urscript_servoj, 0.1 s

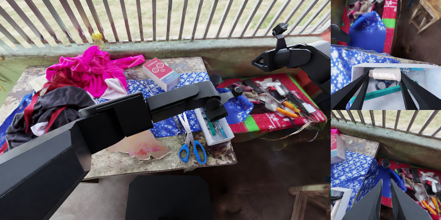R joints -37 52 39 -85 -61 3 47, 655 -339 353, 65 26 -71, 37 -93 0, 18. L joints 44 1 -74 75 40 -7 -62, 494 -183 236, 13 -46 -88, -97 -25 -1, 63. Torso joints 0. Base. Camera 220 23 718, 50 0 -86, 0 -100 0
servoj([-0.6384, 0.9123, 0.6741, -1.4862, -1.0575, 0.0561, 0.8159]) # right
rq_move(209) # right
servoj([0.7619, 0.0187, -1.2834, 1.3061, 0.7068, -0.1240, -1.0783]) # left
rq_move(94) # left
set_torso([0.000])
set_base([0.000, 0.000, 0.0000])

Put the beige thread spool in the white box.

rq_move(206) # right
rq_move(117) # left
